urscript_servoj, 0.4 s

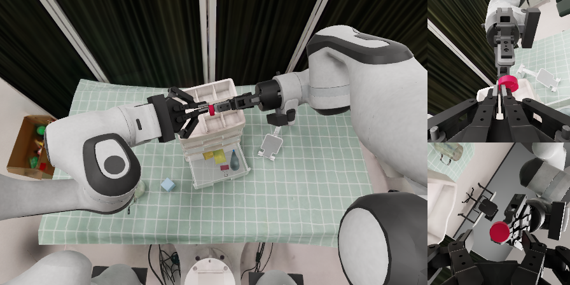R joints -8 13 2 -122 72 79 56, 472 -46 337, -26 96 -7, -53 -7 85, 65. L joints -95 -54 65 -159 -36 196 73, 465 -4 344, 51 -76 -41, -81 -26 -52, 3. Camera 166 -40 848, 38 0 -93, 3 -100 1
servoj([-0.1350, 0.2240, 0.0320, -2.1292, 1.2511, 1.3751, 0.9716]) # right
rq_move(61) # right
servoj([-1.6565, -0.9410, 1.1327, -2.7742, -0.6341, 3.4197, 1.2752]) # left
rq_move(246) # left

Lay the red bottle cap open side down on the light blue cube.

servoj([-0.1286, 0.1846, 0.0324, -2.1720, 1.2564, 1.4160, 0.9696]) # right
servoj([-1.6565, -0.9410, 1.1327, -2.7742, -0.6394, 3.4197, 1.2770]) # left
rq_move(255) # left
